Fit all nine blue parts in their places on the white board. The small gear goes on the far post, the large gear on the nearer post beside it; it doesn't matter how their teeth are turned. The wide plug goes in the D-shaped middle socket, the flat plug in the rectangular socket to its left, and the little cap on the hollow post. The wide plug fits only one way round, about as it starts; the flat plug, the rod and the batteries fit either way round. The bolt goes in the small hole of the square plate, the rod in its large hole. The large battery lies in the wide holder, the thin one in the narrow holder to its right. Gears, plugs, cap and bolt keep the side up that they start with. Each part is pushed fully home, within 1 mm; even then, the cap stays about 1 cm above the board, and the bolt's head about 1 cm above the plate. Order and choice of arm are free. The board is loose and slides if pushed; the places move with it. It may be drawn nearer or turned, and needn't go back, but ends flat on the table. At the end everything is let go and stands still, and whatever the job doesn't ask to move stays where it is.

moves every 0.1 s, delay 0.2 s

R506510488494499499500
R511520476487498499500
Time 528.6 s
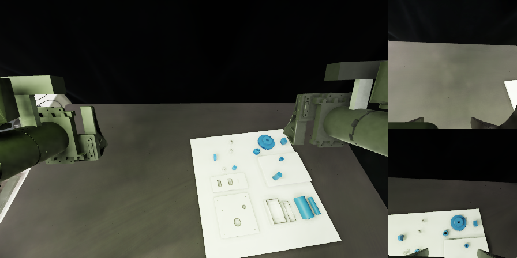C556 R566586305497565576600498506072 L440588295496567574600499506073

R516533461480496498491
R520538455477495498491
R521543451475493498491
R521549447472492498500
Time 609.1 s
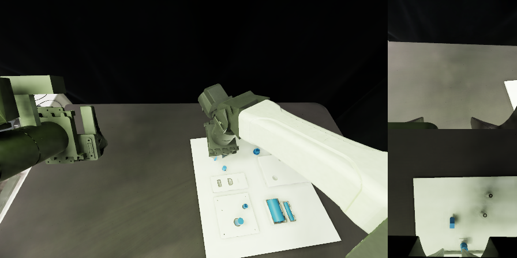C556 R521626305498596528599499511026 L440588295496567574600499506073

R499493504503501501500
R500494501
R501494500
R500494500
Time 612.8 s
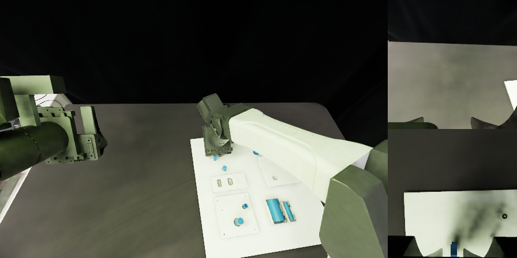C556 R519639311497595531599499511030 L440588295496567574600499506073

hold
R499499501500500500469
R499499501500500500469
R499499501500500500483
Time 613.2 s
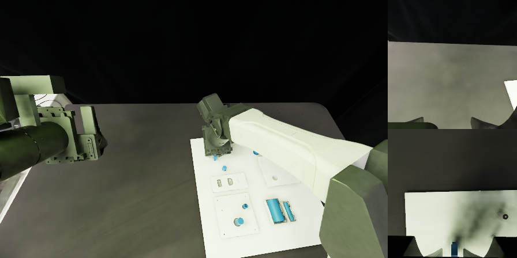C556 R519639311497595531599500511024 L440588295496567574600499506073

R499499501500500500493
R499499501500500500493
R499499501500500500493
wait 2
R500495501
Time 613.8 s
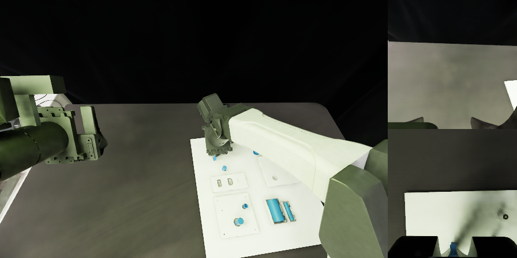C556 R519639311497595531599500511007 L440588295496567574600499506073

R500492500
R500486501
R499480502
R498474503
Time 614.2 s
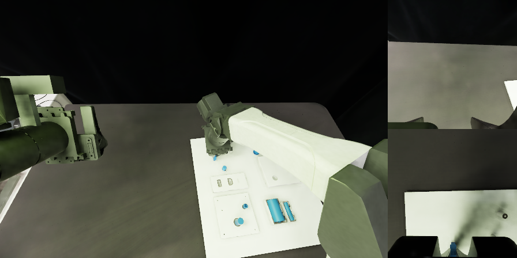C556 R519638311497595530599499511007 L440588295496567574600499506073

R498469503503500502493
R500467492502499500493
R503464481501499498493
R505468471501498496493
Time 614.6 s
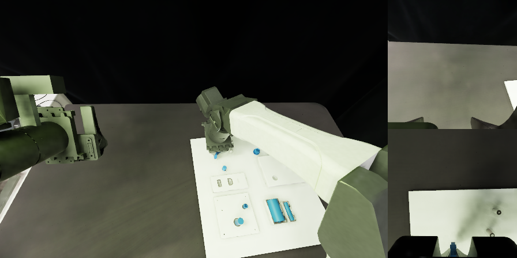C556 R519634310499596528599498511007 L440588295496567574600499506073

R504472467503498495493
R506480462501498494493
R508496462499500493493
R507505469500501494493
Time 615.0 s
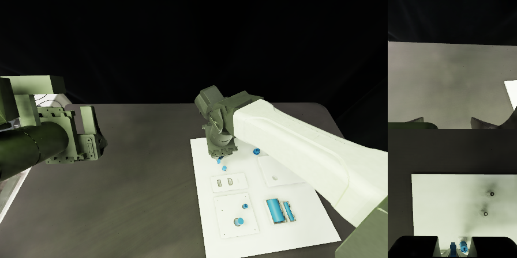C556 R521627302502597524599494514007 L440588295496567574600499506073

R506507474500502495493
R504502483502502497493
R501500491504502500493
R500500495506502501493
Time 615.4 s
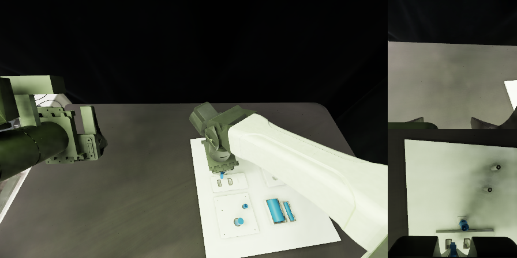C556 R522631292509598519598488517007 L440588295496567574600499506073

R500501495505502500493
R500500494504502500493
R499500495504502500493
R501499496504502500493
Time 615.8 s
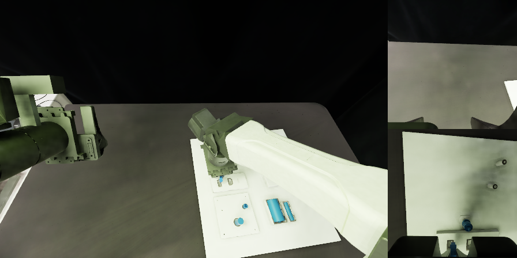C556 R522634290509598520598488517007 L440588295496567574600499506073

R501500495503502500493
R501501496503502500493
R501500496503502500493
R501499496503502500493
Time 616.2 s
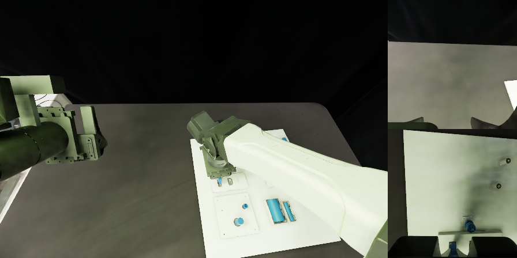C556 R521635290509598520598488516007 L440588295496567574600499506073

R502498495
R502498496
R502497496
R502497497
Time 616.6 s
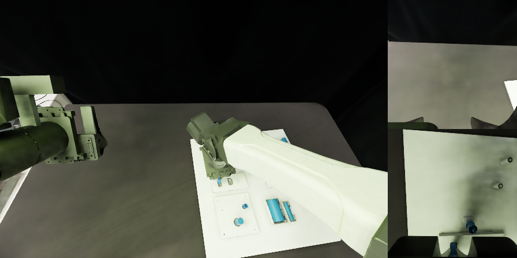C556 R521636290508598521598488516007 L440588295496567574600499506073

R501495497
R501495499
R500495501
R500497501
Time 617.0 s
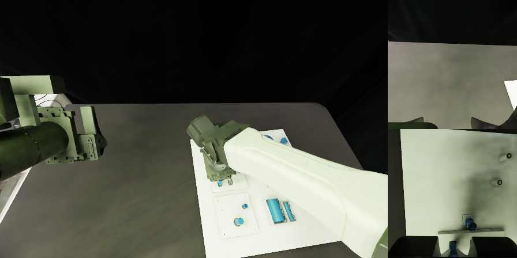C556 R522636289509597522598487515007 L440588295496567574600499506073

hold
hold
hold
R500502499499499500493
